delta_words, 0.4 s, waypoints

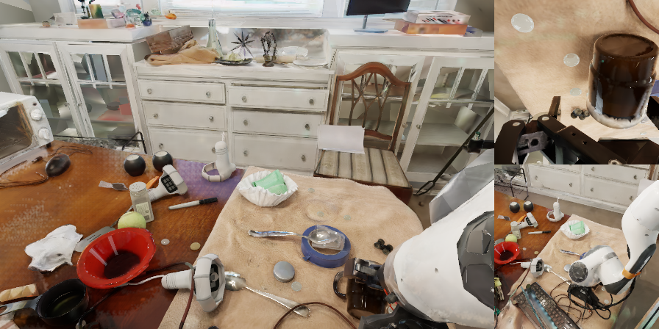R 237 433 313, 17 82 54, -93 -4 37, 84. Camera 511, 0 52 86, 100 0 0

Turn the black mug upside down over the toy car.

R left 21 up 1 near 7 tipaway 13 tipright 3
